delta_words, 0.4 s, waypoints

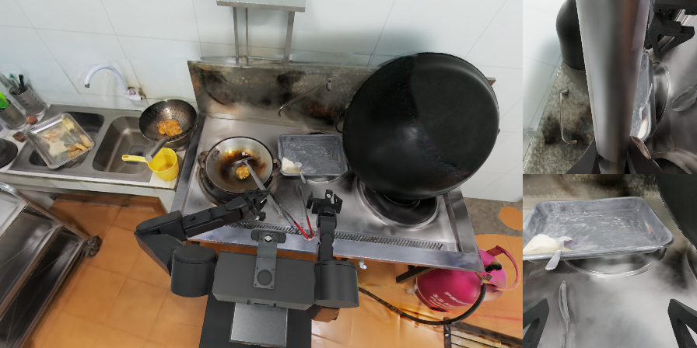R 303 1151 588, 10 36 93, 99 0 -11, 99. L 53 1064 549, 85 5 53, 15 93 -33, 16. Camera 1309, 2 86 52, 100 -2 0

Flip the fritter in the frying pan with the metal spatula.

R right 0 L left 27 down 61 near 13 tipaway 6 cw 4 tipleft 4 close 16
